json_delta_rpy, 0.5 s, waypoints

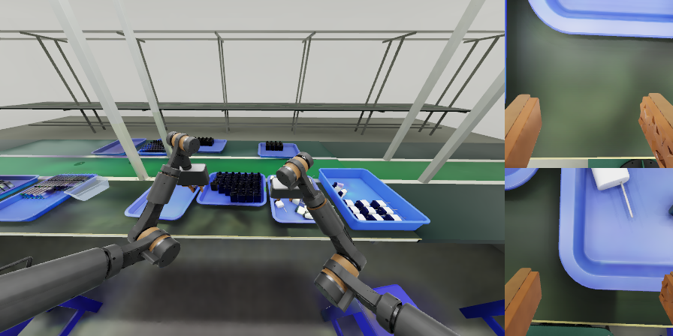R 551 -139 167, 40 1 -91, 1 -100 -1, 47. L 606 263 170, 21 0 -98, 1 -100 0, 37. Base. Camera 96 0 613, 85 0 -53, 1 -100 0

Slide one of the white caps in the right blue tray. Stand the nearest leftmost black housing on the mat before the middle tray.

{"right": {"position": {"x": 0.0, "y": -0.1, "z": -0.2}, "rotation": {"roll": 0.0, "pitch": 0.1, "yaw": -0.1}, "grip": 0.64}, "left": {"position": {"x": 0.1, "y": 0.1, "z": 0.2}, "rotation": {"roll": 0.0, "pitch": -0.1, "yaw": 0.0}}, "base": {"forward": 23.7, "left": -1.4, "turn_left": -0.1}}
